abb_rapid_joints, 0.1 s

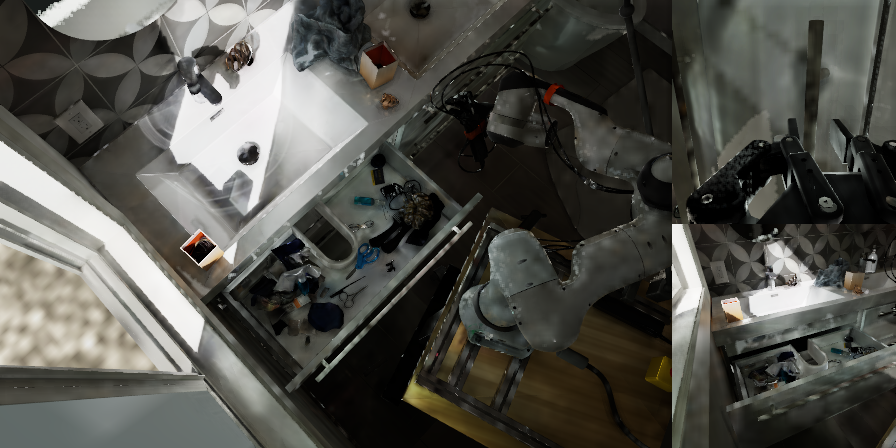R joints 47 -76 -111 -128 51 193 -45, 334 -513 -101, 78 -23 -58, 55 -18 82, 31. Camera 266 345 1240, 14 -26 -95, -88 -48 0
MoveAbsJ [47.4,-75.5,-111.4,-128.0,50.6,192.8,-45.4], vmax, fine, tool0;
g_MoveTo 30.6;

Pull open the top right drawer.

MoveAbsJ [50.7,-79.1,-112.0,-124.1,49.5,194.1,-46.4], vmax, fine, tool0;
g_MoveTo 31.0;
